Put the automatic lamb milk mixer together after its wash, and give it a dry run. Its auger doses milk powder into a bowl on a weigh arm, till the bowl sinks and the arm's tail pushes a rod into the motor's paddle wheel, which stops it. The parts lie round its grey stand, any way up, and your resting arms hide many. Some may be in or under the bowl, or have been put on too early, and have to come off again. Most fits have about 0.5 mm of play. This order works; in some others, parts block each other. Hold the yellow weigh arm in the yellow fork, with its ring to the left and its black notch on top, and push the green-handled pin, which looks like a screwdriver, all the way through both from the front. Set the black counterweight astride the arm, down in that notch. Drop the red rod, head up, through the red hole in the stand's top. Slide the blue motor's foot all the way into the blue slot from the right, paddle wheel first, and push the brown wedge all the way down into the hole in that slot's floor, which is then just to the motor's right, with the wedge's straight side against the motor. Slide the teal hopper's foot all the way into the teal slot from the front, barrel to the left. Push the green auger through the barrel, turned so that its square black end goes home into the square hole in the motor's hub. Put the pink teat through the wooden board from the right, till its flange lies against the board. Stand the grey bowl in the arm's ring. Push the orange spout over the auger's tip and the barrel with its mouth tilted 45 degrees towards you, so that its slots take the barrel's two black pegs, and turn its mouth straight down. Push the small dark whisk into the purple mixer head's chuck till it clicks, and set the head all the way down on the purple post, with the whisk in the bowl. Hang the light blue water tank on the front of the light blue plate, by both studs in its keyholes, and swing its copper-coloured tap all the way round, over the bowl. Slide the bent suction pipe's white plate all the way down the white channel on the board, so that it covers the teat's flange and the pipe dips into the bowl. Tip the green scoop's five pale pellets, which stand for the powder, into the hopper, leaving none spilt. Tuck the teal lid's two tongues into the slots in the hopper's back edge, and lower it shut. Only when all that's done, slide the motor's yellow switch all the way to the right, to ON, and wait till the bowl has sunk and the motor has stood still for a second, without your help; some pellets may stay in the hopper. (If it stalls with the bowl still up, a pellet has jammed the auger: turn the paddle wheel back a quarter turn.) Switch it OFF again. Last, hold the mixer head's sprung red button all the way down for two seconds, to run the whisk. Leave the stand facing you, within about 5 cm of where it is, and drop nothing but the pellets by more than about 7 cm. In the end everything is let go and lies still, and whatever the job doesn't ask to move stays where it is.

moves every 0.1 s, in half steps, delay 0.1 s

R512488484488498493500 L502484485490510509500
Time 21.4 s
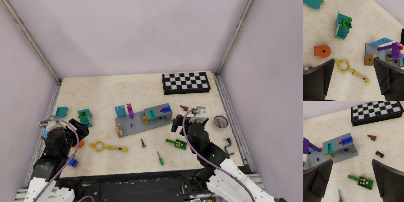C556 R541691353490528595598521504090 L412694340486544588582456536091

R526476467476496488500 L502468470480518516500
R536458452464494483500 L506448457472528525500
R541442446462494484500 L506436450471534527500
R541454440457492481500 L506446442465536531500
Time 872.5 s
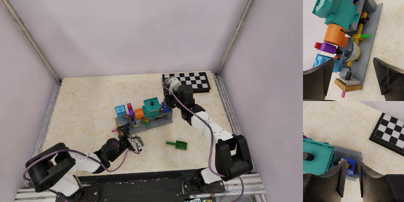C556 R523700392454544577585497553027 L478718351562522576547567442090

R511552488486494496500
R511552488486494496500
R519552492488500493500
R524552495489504491500
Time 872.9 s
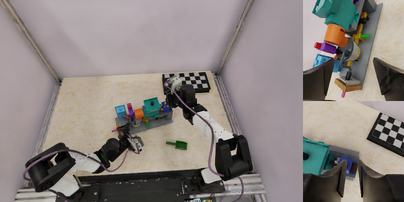C556 R526700393454544577585496553027 L478718351562522576547567442090

R529554498488508489500
R535554500490512488500
R535554500488512489500
R533554499488512489500
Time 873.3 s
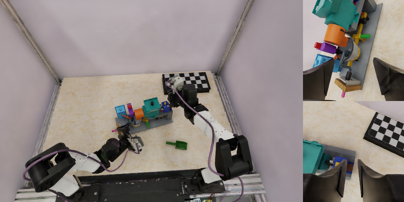C556 R529700394457544579586494551027 L478718351562522576547567442090

R521552494489508491500
R514552492487506491500
R509552489488504493500
R507552490488502493500
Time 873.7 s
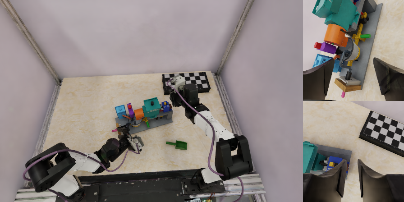C556 R531700395461544580588492547027 L478718351562522576547567442090

R505552488488502493500
R505552488488502493500
R489548482487494498500
R471536479488488503500
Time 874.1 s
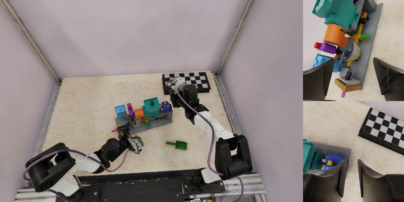C556 R532703394462547580588492547027 L478719351562523575547567442090

R463516480492484507500
R463504482494486508500
R459502481494486508500
R459502481494486508500
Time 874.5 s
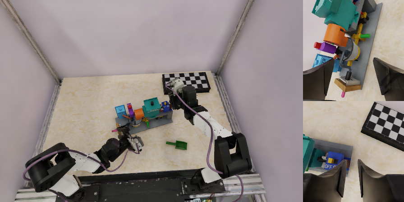C556 R531706393460549578587493549027 L478719351562523575547567442090

R461502480494488508500
R461502480494488508500
R466502483494490508500
R466502483494492508500
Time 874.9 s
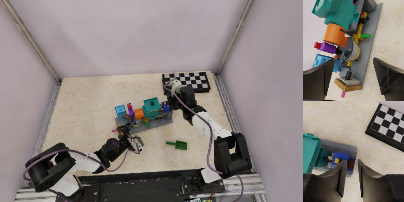C556 R528706392457549576585494552027 L478719351562523575547567442090

R466502483495494506500
R468502484495494506500
R476502488495496506500
R480502487495496506500
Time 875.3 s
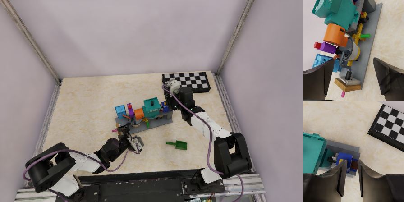C556 R526706391456549575585494553026 L478719351562523575547567442090

R480502487495494506500
R478502488495494506500
R478502488495494506500
R480502489495494506500
R480502489495494506500
R482502489495494506500
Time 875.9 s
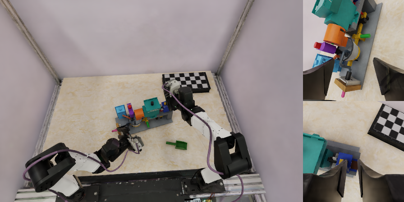C556 R525706391457549576585495552026 L478719351562523575547567442090

R483502491497494505500
R483502491497494505500
R483502491497494503500
R483502491497492503500
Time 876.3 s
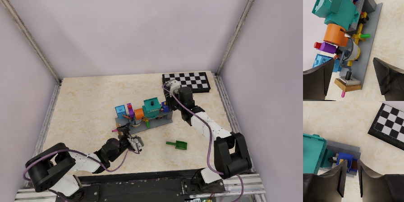C556 R525706391457549576586496552025 L478719351562523575547567442090

R483502491497492503500
R483502491497492503500
R483502491497492503500
R483502491497492503500
